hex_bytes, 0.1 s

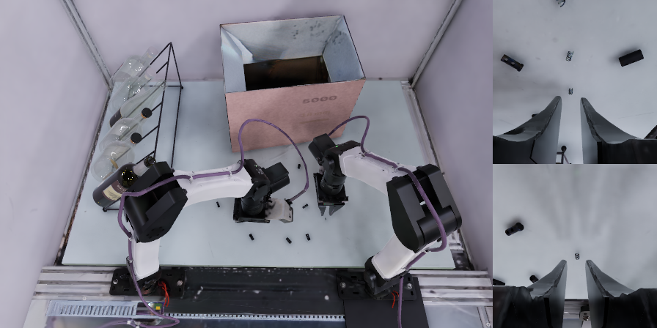R 209 924 387, 0 100 0, 100 0 0, 20. L -43 923 369, -1 100 0, -8 0 -100, 19. Camera 954, -2 86 51, 100 3 0

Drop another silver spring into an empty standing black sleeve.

8007FC8077FD8077F8C50800800800800800800C50
